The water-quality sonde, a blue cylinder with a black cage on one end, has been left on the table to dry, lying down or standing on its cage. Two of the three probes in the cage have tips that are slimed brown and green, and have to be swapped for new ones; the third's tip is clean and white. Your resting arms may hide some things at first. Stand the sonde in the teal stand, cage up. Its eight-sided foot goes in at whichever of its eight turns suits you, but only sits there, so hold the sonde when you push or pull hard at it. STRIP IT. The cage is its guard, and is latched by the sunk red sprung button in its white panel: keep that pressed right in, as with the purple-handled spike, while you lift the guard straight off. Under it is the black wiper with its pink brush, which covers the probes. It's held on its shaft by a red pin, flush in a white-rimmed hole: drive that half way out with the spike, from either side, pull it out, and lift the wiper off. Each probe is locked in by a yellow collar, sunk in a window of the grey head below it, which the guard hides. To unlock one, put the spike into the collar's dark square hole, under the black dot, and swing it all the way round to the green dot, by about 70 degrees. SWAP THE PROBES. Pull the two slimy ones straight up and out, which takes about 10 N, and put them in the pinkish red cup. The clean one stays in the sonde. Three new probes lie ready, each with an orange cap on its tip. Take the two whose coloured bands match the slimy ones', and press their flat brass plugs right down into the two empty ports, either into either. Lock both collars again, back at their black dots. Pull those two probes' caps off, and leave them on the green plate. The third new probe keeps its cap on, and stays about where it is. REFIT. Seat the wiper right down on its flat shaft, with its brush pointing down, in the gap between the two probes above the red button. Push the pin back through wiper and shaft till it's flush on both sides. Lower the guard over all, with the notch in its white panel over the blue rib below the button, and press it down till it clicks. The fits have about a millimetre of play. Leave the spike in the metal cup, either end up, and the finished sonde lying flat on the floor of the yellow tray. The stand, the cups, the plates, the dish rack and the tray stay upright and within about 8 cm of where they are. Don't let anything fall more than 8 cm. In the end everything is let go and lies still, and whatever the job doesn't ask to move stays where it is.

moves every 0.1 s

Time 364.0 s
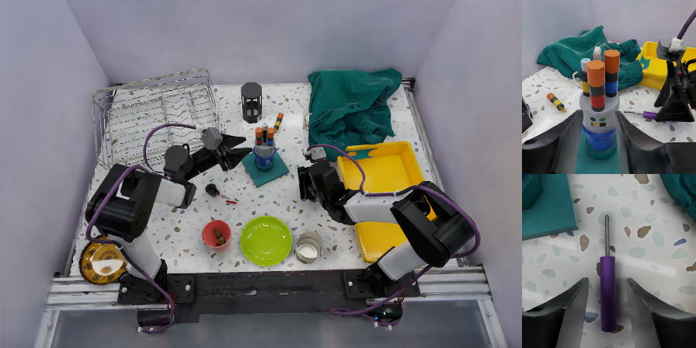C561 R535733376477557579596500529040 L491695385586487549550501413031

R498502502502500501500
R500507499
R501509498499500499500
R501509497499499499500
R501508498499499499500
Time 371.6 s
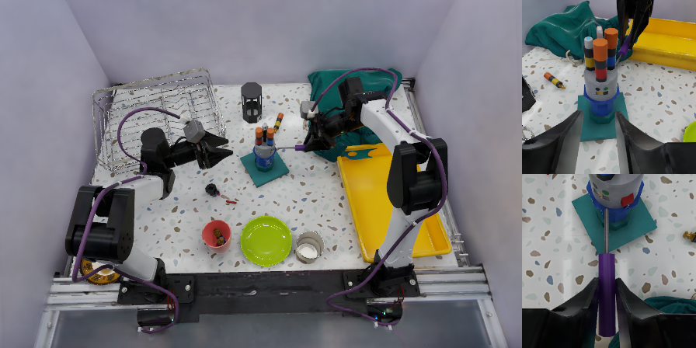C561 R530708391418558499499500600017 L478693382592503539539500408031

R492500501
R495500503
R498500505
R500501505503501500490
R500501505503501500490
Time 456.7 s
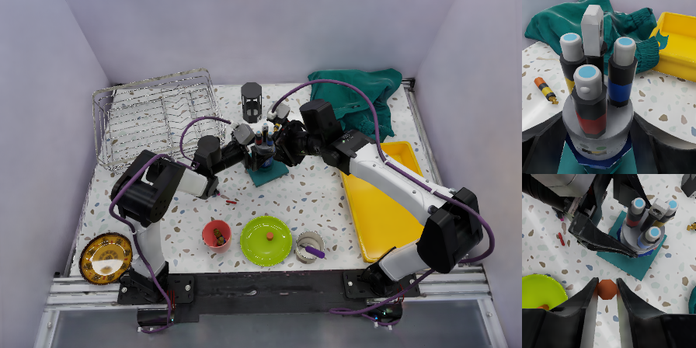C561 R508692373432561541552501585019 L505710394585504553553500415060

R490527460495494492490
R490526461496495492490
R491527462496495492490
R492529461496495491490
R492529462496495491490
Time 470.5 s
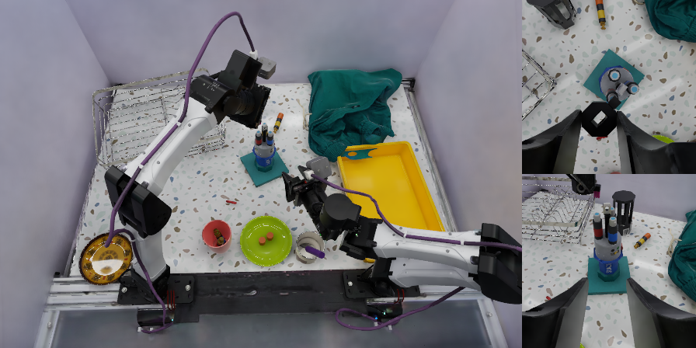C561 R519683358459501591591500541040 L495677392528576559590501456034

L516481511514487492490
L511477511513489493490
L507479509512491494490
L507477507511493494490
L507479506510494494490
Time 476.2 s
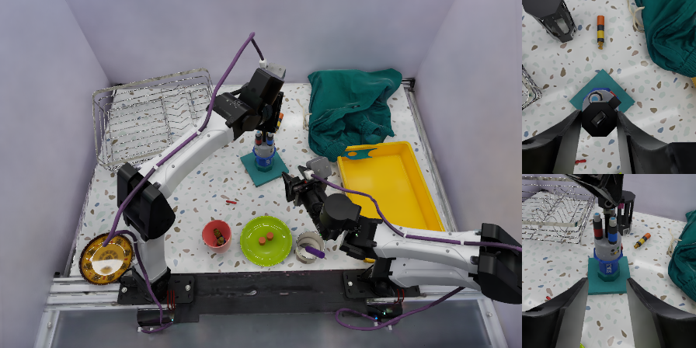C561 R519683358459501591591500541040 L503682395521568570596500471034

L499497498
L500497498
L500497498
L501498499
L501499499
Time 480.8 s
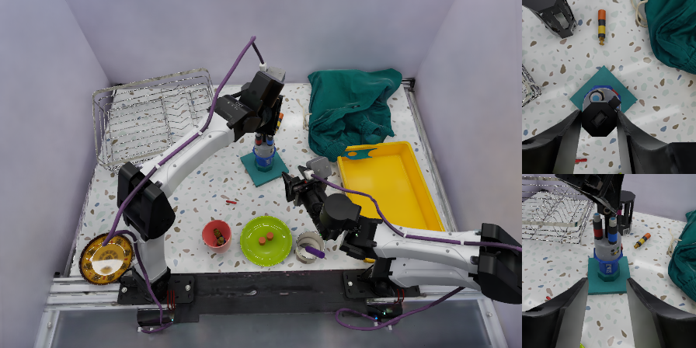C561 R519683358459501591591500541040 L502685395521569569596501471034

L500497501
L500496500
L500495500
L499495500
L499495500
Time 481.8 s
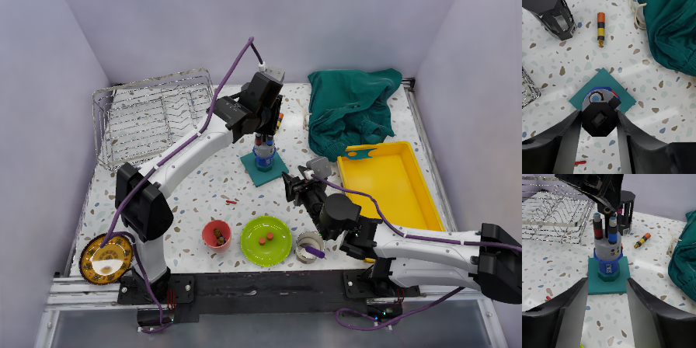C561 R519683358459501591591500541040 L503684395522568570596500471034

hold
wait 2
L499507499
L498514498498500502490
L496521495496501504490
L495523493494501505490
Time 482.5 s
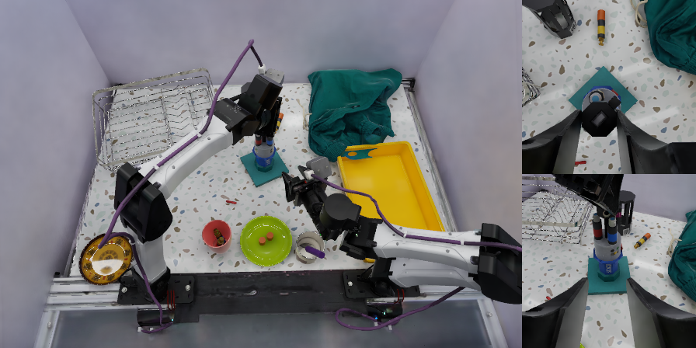C561 R519683358459501591591500541040 L502686395522568570596500471034

L494523492493501506490
L494522492493500506490
L494521493494500506490
L494521493494500506490
L494521493494500505490
L497510497497500503490
L500500501500500500490
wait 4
L500500501500500500523
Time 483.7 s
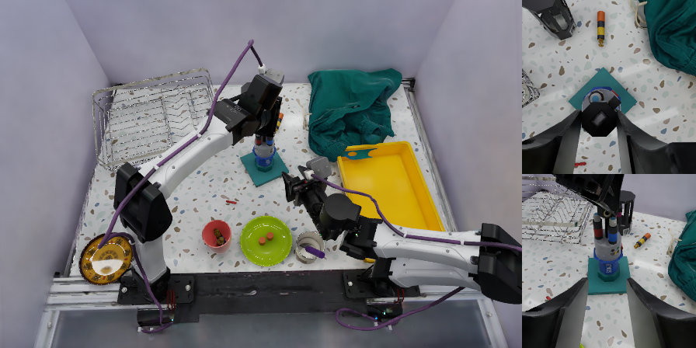C561 R519683358459501591591500541040 L502686395522568570596500471034

L500500500500500500523
L500500500500500500522
hold
hold
hold
hold
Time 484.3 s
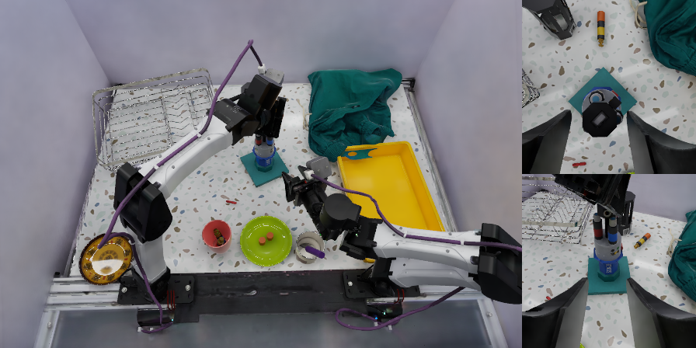C561 R519682358459501591591500541040 L502686395522568570596500471056

R492509498499494495490
R484517496498488490490
R477527495497482486492
R474534495496479482500
R473537495495478481500
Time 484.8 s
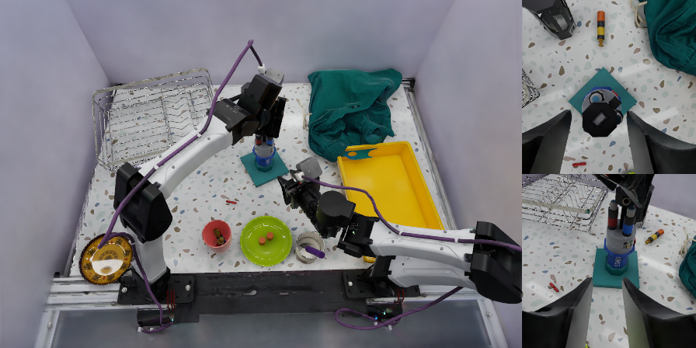C561 R514689358448508585585493552031 L502686395522568570596500471056

R472538495495477480500
R472537494494477482500 L498497496
R472534494494476483500 L496493492500499501500
R472532494493476485500 L491484481501499501500
R473531494493476486500 L486475471503499501500
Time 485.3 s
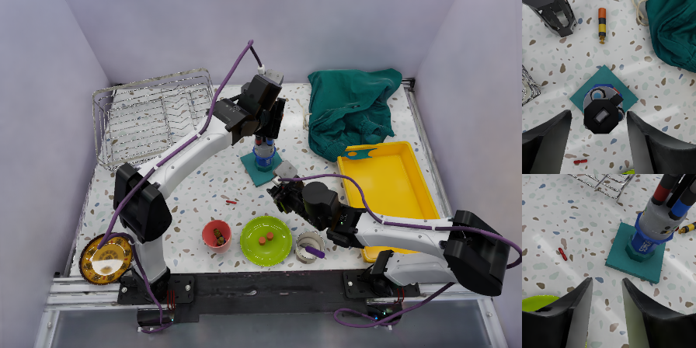C561 R505703357433528569567483572031 L501686394521569570596500471056

R479522494495481490500 L485474474504498500500
R480522493494482491500 L486470470507499499500
R480521493494482492500 L487472470509499499500
R482518496495484493500 L488481473507499500500
R482521496493484493500 L489478471509499498500
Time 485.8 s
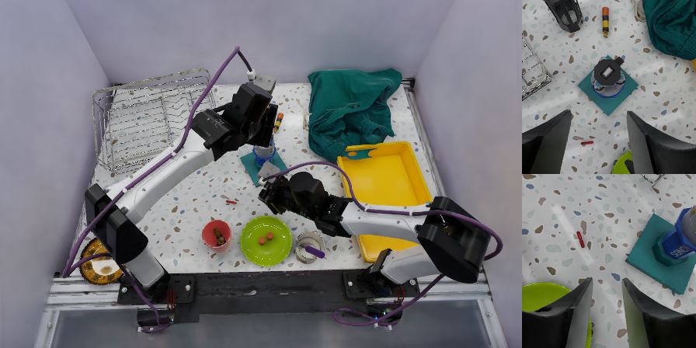C561 R499711356426541554552484584031 L496676383522564574595502470056

R483523495493483493500 L488474471511499497500
R482520496493484494500 L488479472510499498500
R482522495492483494500 L487477470512499496500
R482523494491483495500 L487478469513498495500
R483520495491484496500 L487485471511498495500
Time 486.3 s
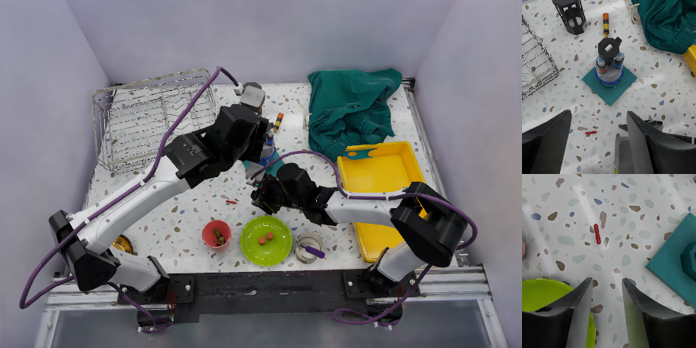C561 R493721356423552536536491593031 L491668369526554580594503467056

R483521498491485496500 L487486469511498494500
R483520499491487497500 L486489471511497493500
R482518501492488498500 L486495471510496493500
R481515501494491498500 L490497474508497494500
R481510501497493499500 L493498480507498494500
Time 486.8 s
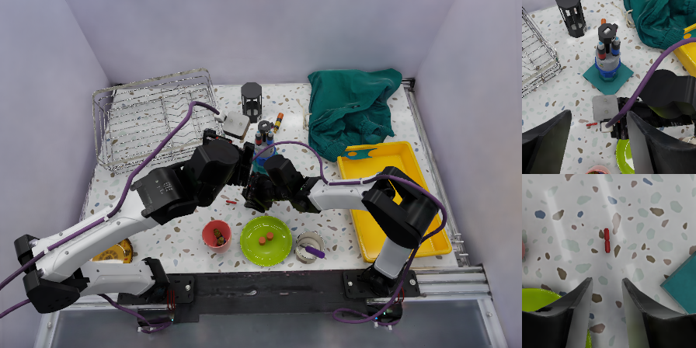C561 R487728357422558523527499596031 L486665356530544585594503465056

R481506502499495500500 L497502485505499495500
R483504502500496500500 L498504487503499496500
R485504501500497500500 L499503490503499497500
R485503499501497500500 L501501491502499497500
R486503497501497500500 L500503492502499497500
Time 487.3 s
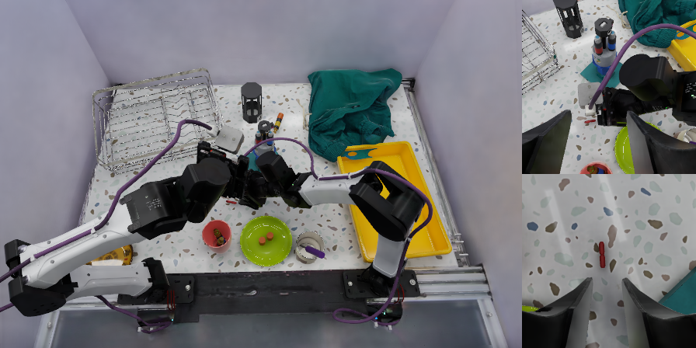C561 R482730360422559521526500597031 L485665350533539586593502463056

R486503497501497500500 L501503493502499497500
R486502499 L500504492502499498500
R487501500 L501502493501499497500
R490501499 L501502496501498497500
R493501497 L501502499501497498500
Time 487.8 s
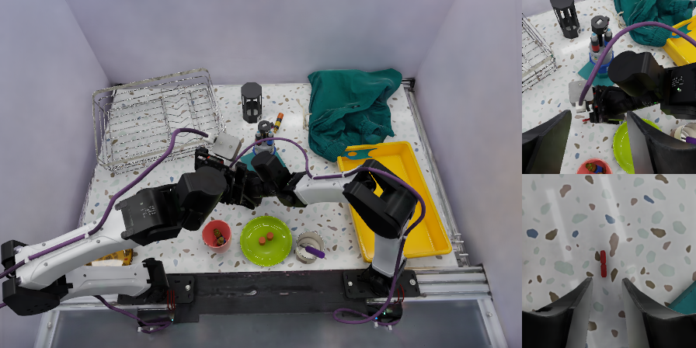C561 R480731361422559520525500597031 L484666347535537586592501462056

R494500497 L501503501
R494500497 L503503501
R494500497 L503503501
R495500497 L503503501
R496499498 L503503500
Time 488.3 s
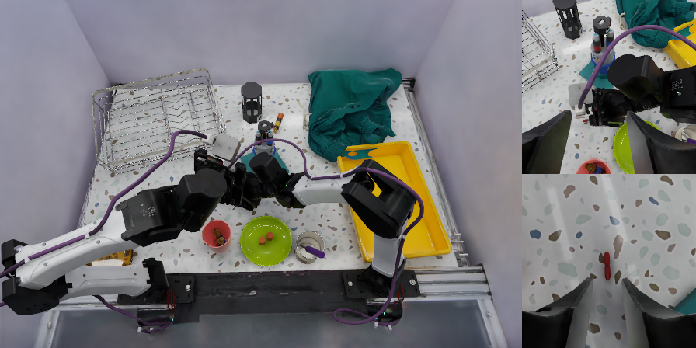C561 R479731360422559519524500597031 L484666347534537586593501463056

R498499501 L503503501
R499498502 L502502501
L501502501
hold
hold
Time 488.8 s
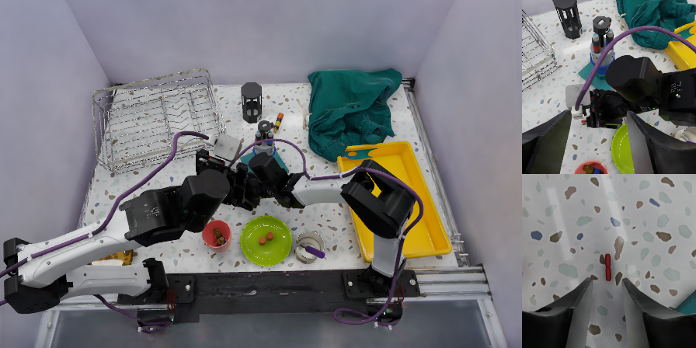C561 R478731360422559519524500597031 L485666347534536587593500464056

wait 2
R498505502501498502500
R496509502502497503500
R496511502502496503500
R499513500500497501500
R502511498
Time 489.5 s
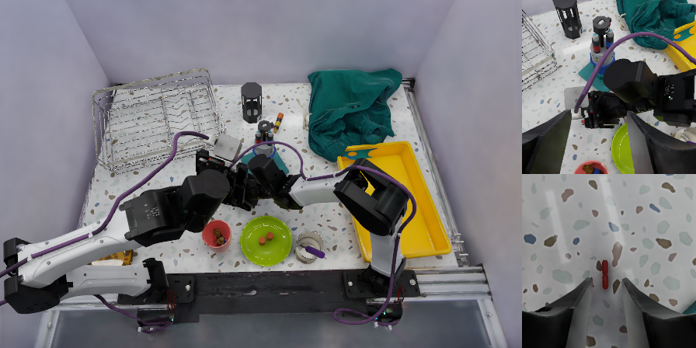C561 R476733361420557519522497598031 L485666347533536587593500464056

R505511497
R506512496497499499500
R507515496497499498500
R509516494496500498500
R508514495496500498500
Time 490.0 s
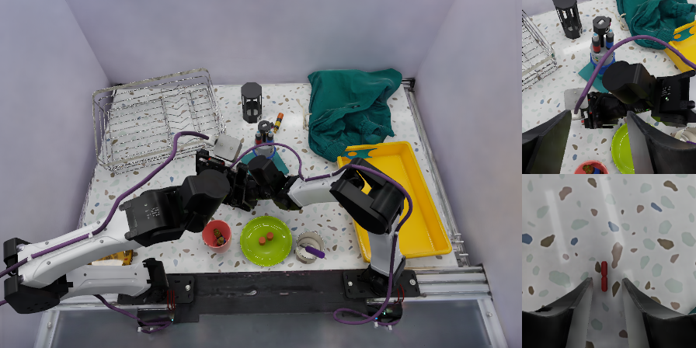C561 R476735361420557519521497598031 L485666347533536587593500464056

R508511495497500499500
R508510495497500499500
R508510495497500499500
R509511494496500498500
R510512494496500498500
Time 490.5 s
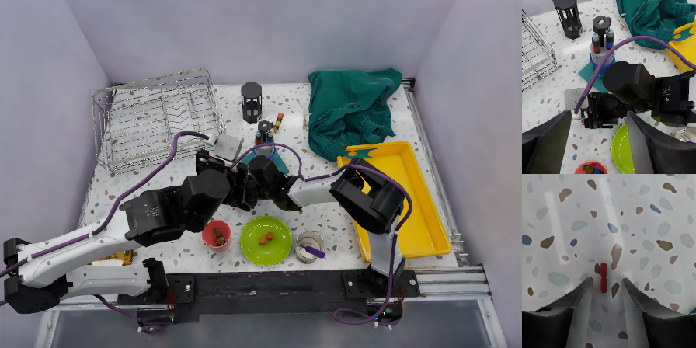C561 R476735361420556519521497598031 L485666347533536587593500464056

R509511494496499498500
R506508495497499499500
R502503498
R501501499
R501501500
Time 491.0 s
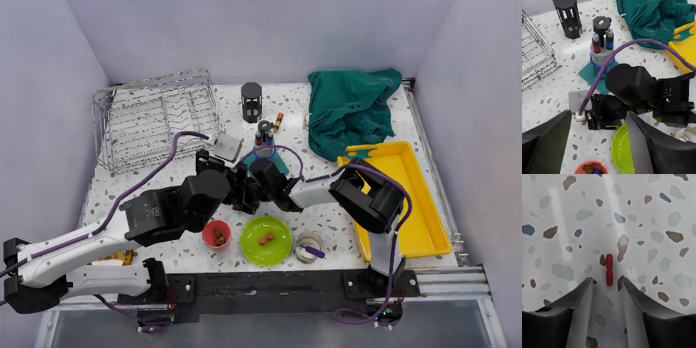C561 R477737359420557517520499598031 L485666347534536587593500464056

hold
hold
R501501500499501499469
R501501500499501499469
R501501500500501499479
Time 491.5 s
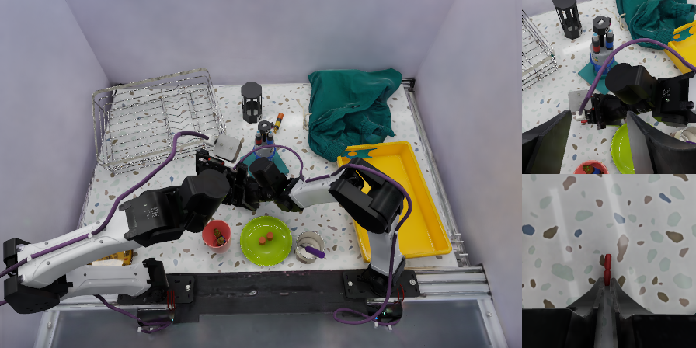C561 R477737359420557517520499598006 L485666347534536587593500464056

R501501500500501499494
R501501500499501499494
R501501500500501499494
R507490499498503496494
R513479499496505493494
R521468505496512493494
R525458512497519494494
R524449520500523497494
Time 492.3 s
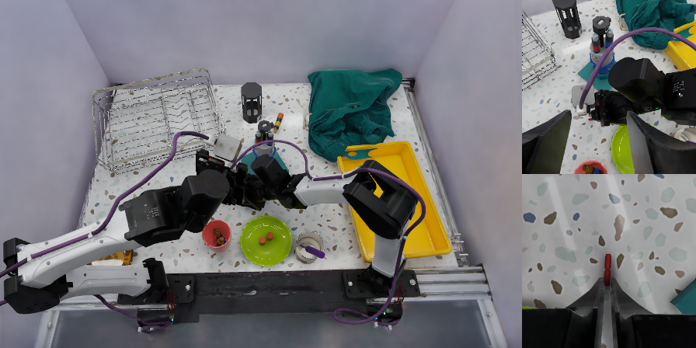C561 R484733359427565521530502595006 L485666347534536587593500464056

R524446524502525499494
R524446525503525500494
R525447524503525500494
R526446523503524501494
R526445523504524501494
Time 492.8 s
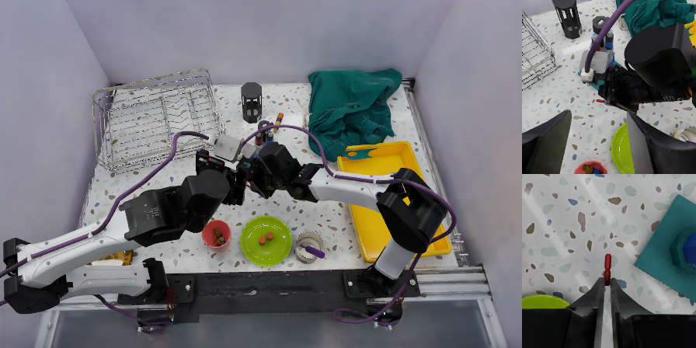C561 R493719365437567540554501584006 L485666347534536587593500464056

R526445523504525502494
R527444522505525502494
R527445522505525502494
R529445522505525502494
R529444522506525503494
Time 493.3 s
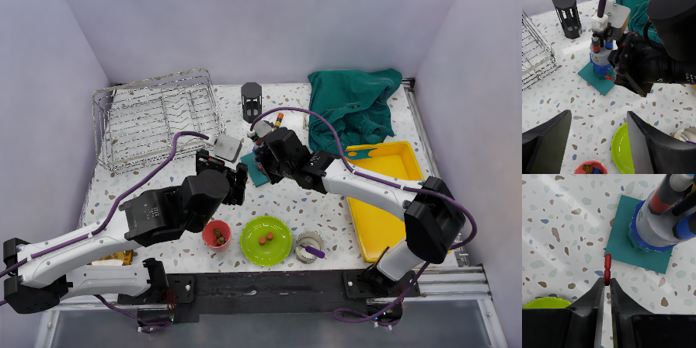C561 R501704372451566557575498567006 L485666347534536587593500464056

R530444521506525504494
R526441520508522505494
R522437520509520507494
R515449516508514506494
R510462511507509505494
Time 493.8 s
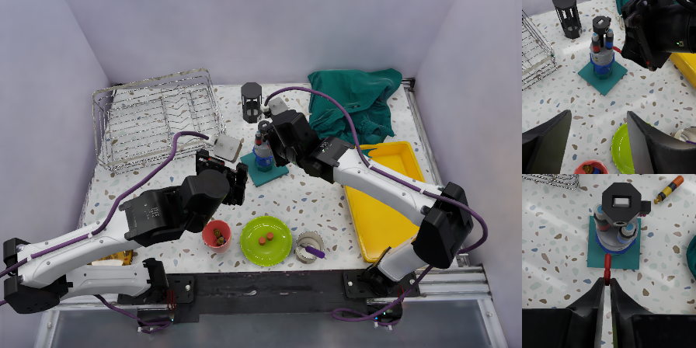C561 R508690378461561569587499549006 L485666347534536587593500464056

R507476506505506503494
R505481504504504502494
R504480504504503503494
R503479504505502503494
R502479504505502503494
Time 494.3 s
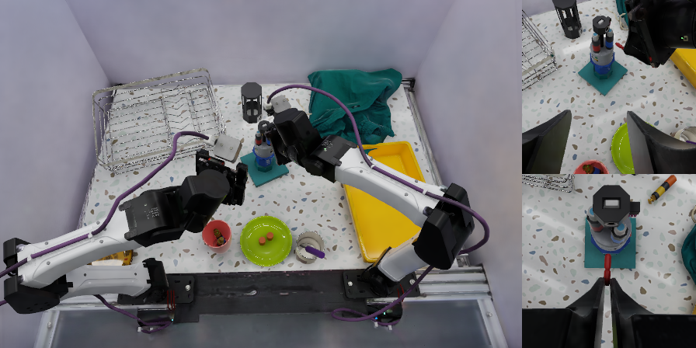C561 R509688378463561571588499547006 L485666347534536587593500464056

R501482504504502503494
R500488503503501502494
R500497502
R500503500
R500504500
R499504500
R499504500
R499504500
R499504500
R499503500
R499503500
R499503500
R499503500
R499503500
R499503500
R499503500
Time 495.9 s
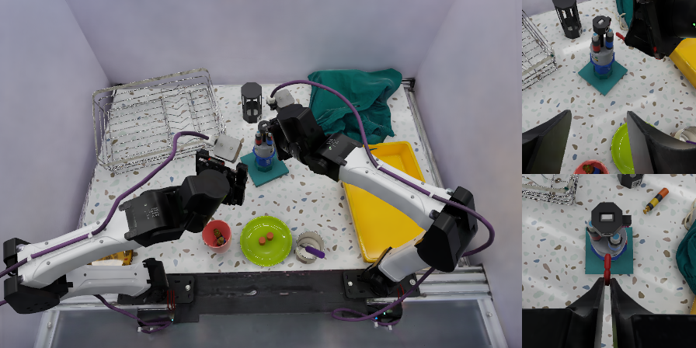C561 R509683379463557573589499545006 L485666347534536587593500464056

R500503500
R499503500
R500502500
R499502500
hold
R498502503
R497502505
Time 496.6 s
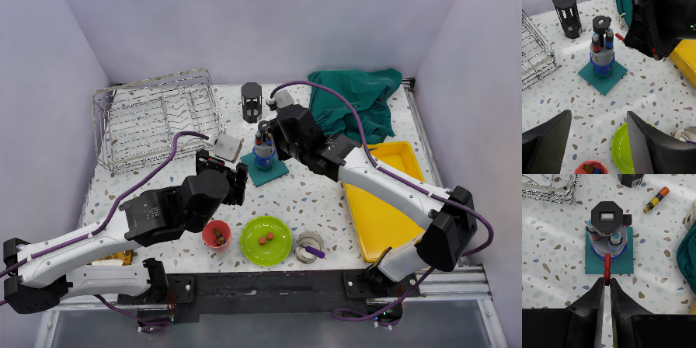C561 R509684379463557573589499545006 L485666347534536587593500464056

R495501508
R495498509
R494494510
R494489511
R494485510503499502494
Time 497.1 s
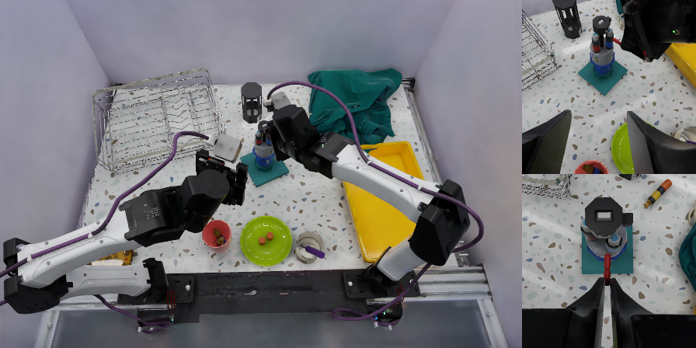C561 R509689382465561572589499545006 L485666347534536587593500464056

R494482508504499502494
R494482505504499502494
R495483504504499502494
R495483504503499502494
R496483504503499502494
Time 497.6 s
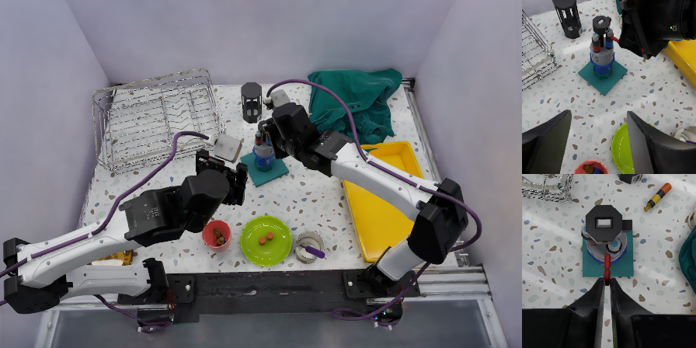C561 R508687383464559572589499545006 L485666347534536587593500464056

R496485503503499502494
R498493501
hold
hold
hold
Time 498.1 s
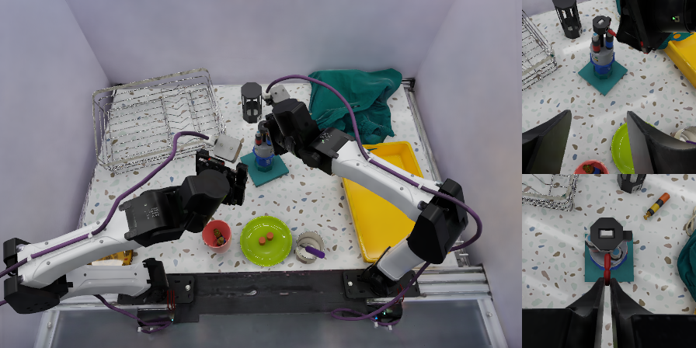C561 R507685384463557573589499545006 L485666347534536587593500464056

R499500501
R498499504
R497499507
R496500509
R498502507
R500502504
hold
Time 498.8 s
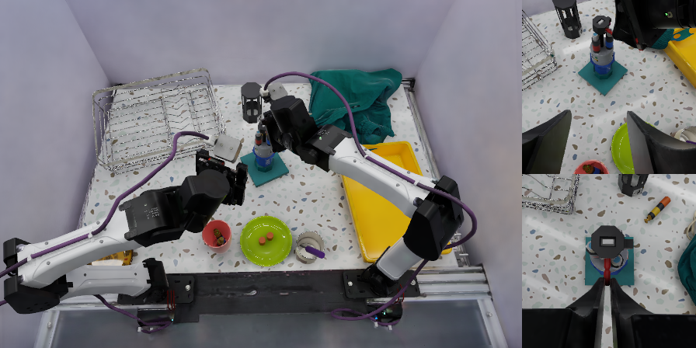C561 R506685385463557573589499546006 L485667347534536587593500464056

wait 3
R499500504
R498501506
R497501508
R496502508
R497501508
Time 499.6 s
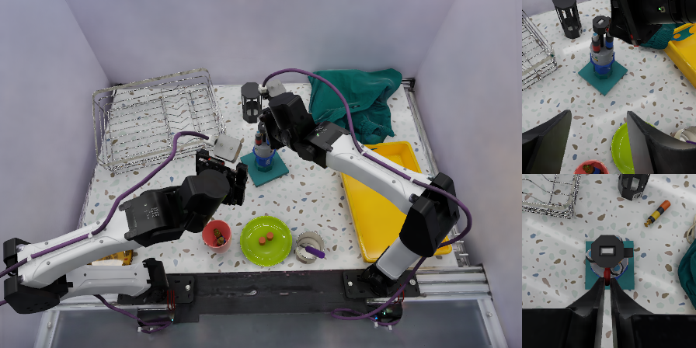C561 R505684388463557573589500545006 L485667347534536587593500464056

R497501508
R498501506
R499501503
hold
hold
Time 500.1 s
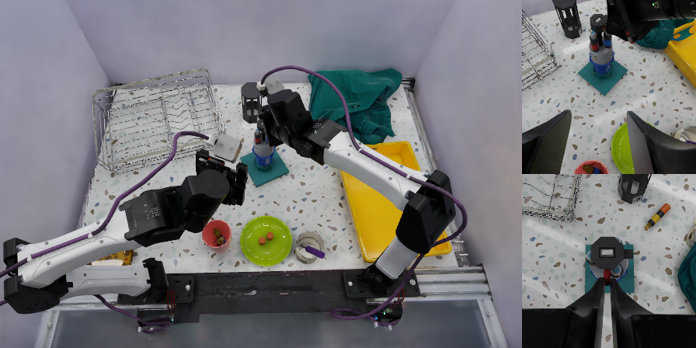C561 R504684390463557573589500546006 L485667347534536587593500464056

hold
R500501500500500499517
R500501500500500499516
R500501500500500499515
hold
hold
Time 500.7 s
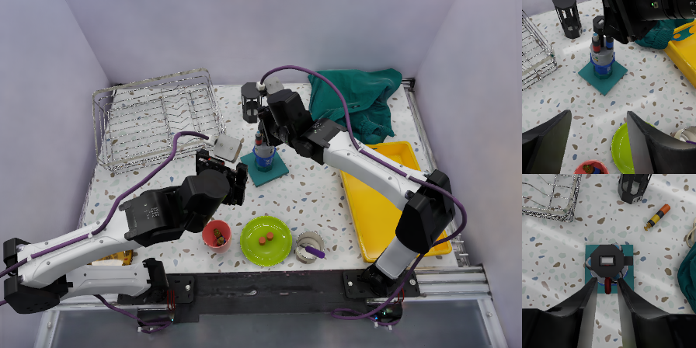C561 R504684390463557573589499546021 L485667347534536587593500464056

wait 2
R507495490503502502500
R513489480507504504500
R517485475511505505500 L507502504498508502526
R516479473514505508500 L515505508496516504526
R510473476517505510500 L521507513494522506519
R509477479517505510500 L527506515494527505500
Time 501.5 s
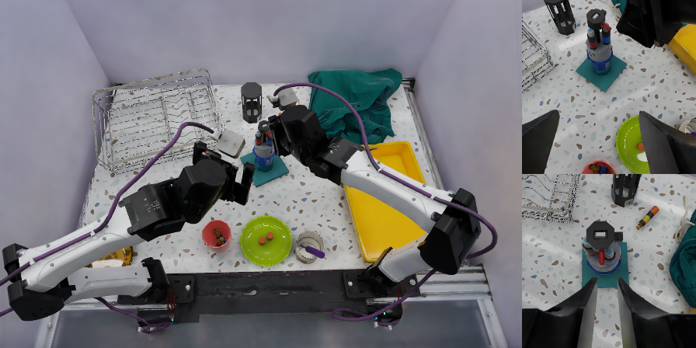C561 R510680382463546581590498543021 L485670350539543581589503455082

R512482473518506510500 L530503522494529504500
R515482467519506511500 L530497530495529501500
R513485475515505509500 L525489523499523498500
R512484475515504508500 L525486525501524495500
R512488475514504507500 L526486527501525494500
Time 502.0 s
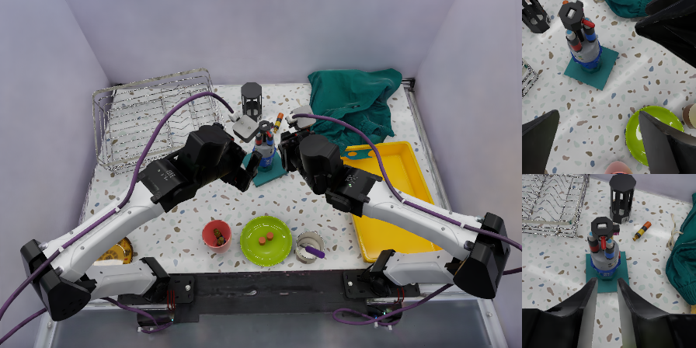C561 R514674371462527589592500539021 L490677360553555565576504435082

R510499475510502504500 L523484526502521494500
R506503482505500502500 L522486533503521493500
R503504493502500501500 L524488532504523492500
R501509496 L523483528505521491500
R500512495 L520484535506520490500
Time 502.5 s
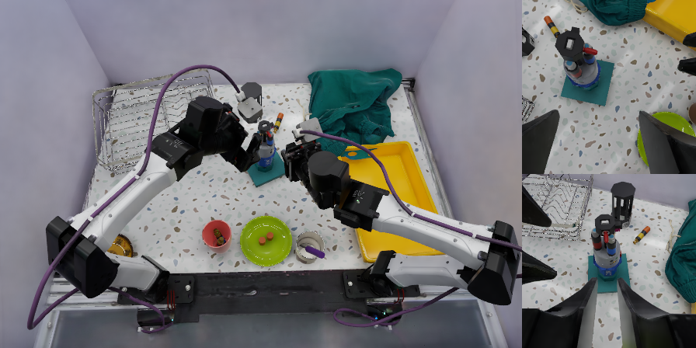C561 R515672366461520590592500540021 L493680373565556552563499422082

R501512496 L521485531507521490500
R501512496 L520482531508520489500
R500511496 L516485530507515490500
R500511496 L513486523506512491500
R500508496 L510485520506509492500
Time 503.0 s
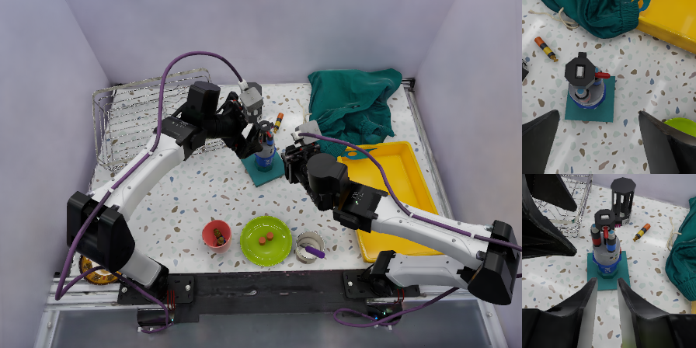C561 R516674366461521590592500540021 L496682382574552542552496414082

R500504497 L508485519506507493500
L507485517506506494500
R501497500 L507486516505505494500
R501498500 L506486515505504495500
L505486515505504495500
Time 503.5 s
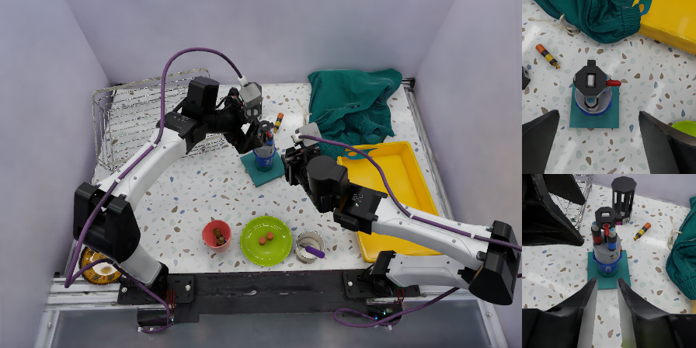C561 R516675365461521590592500540021 L496684387577550540548496412082

L505486515505504495500
L505486513504503495500
L505485510504503495500
L505485508504503495500
L505483507504503495500
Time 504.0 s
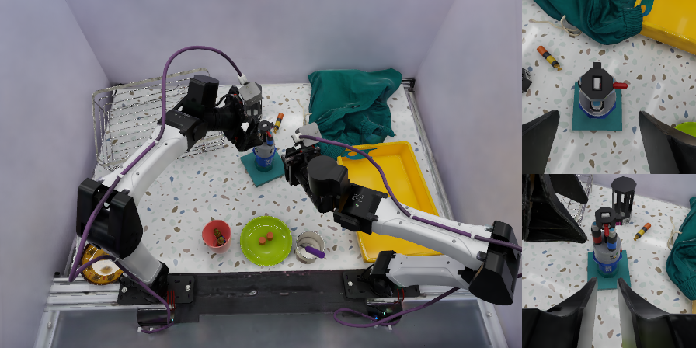C561 R516675365461521590592500540021 L496684389577550539547495412082

L504484507505503495500
L504484507504502496500
L504486506504502496500
L503490504503501498500
L502497501
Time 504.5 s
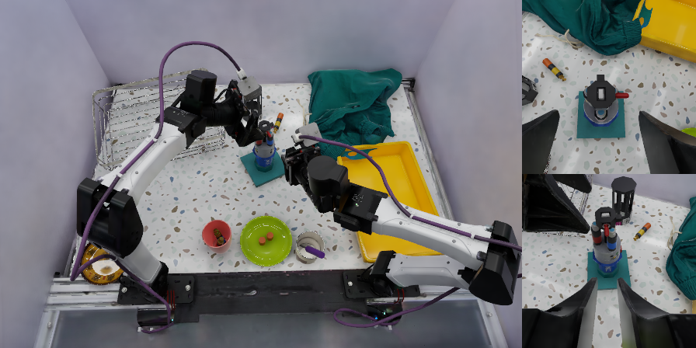C561 R516675365461521590592500540021 L497680391580545540545498411082

hold
hold
L500502500
L499502500
L499502500
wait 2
L504504502
L508506505501499499500
L511509505
L512509505
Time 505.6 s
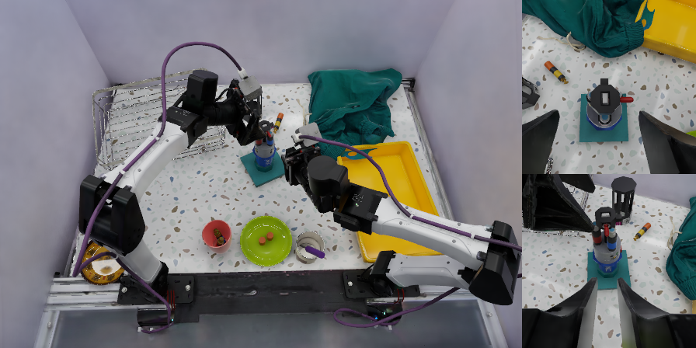C561 R516675365461521590592500540021 L498681393580544540545499411082

L511510503
L511513499
L509516497497499501500
L508518496496499502500
L507519496495499502500
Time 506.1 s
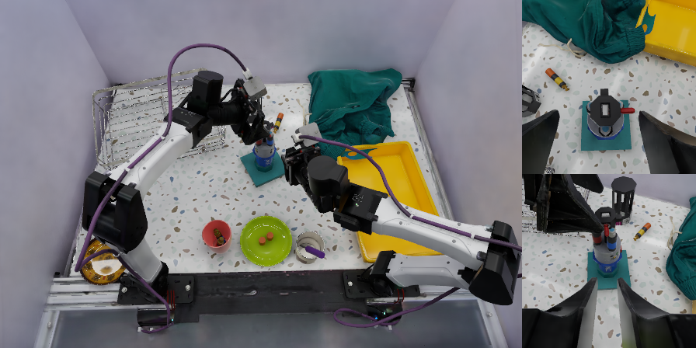C561 R516675365461521590592500540021 L501682394581543540544500410082

L506518496495498502500
L505515496496498501500
L503511496497498501500
L502510496497498501500
L502511495497498501500
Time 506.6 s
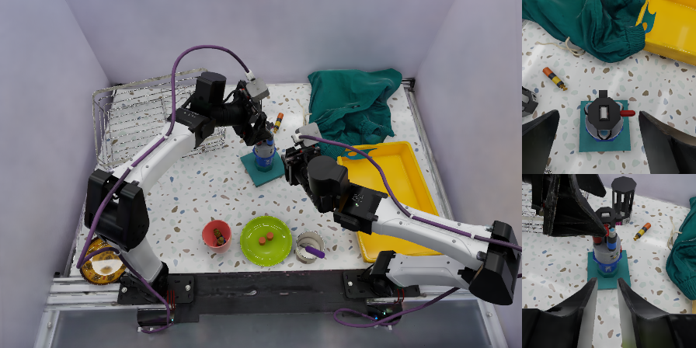C561 R516675365461521590592500540021 L502683394581543540544500410082

L502511495496498501500
L502510495497499501500
L500505497
L499502499
hold
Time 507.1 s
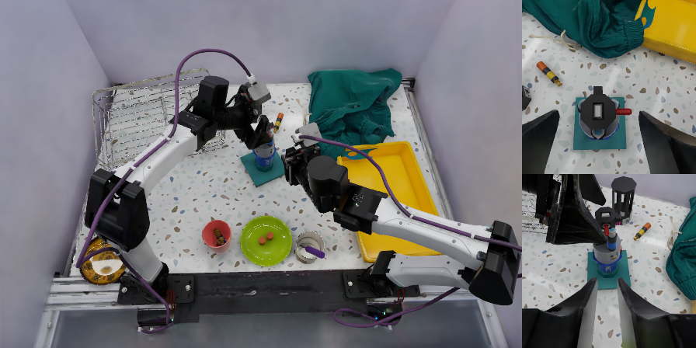C561 R516675365461521590592500540021 L503686393580545540546498411082

hold
hold
L500499500500500500460
L500499500500500500460
L500499500500500500460
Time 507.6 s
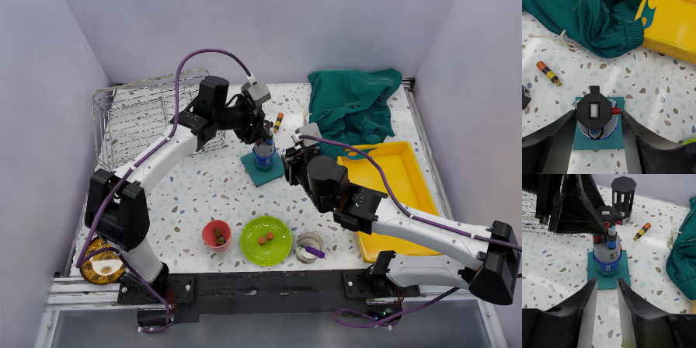C561 R516675365461521590592500540021 L503686393580545540546497411042

L500499500501500500460
L500499500500500500460
L500499500500500500467
L500499500500500500467
L500499500500500500467
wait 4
L500499500500500500524
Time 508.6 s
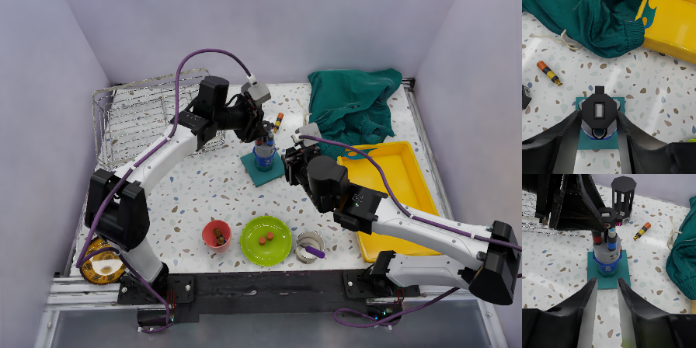C561 R516675365461521590592500540021 L503686393580546540546497411034

L500499500500500500524
L500499500500500500523
hold
hold
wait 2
L490492491498502500500
